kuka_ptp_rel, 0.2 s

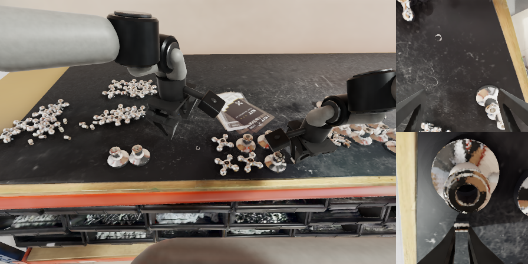R joints -100 57 -110 -111 18 23 -49, 385 -209 20, 1 0 -100, 98 21 1, 13. L joints -80 59 -74 -127 0 33 -77, 412 108 113, 0 -1 -100, -90 43 0, 77. Torso joints 645. Base. Camera 68 58 439, 70 0 -71, 0 -100 0

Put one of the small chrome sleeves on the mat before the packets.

R: PTP_REL {A1 0.27, A2 -0.14, A3 0.00, A4 0.00, A5 0.01, A6 0.13, A7 0.27}
R: GRIP(26.0)
L: GRIP(77.6)
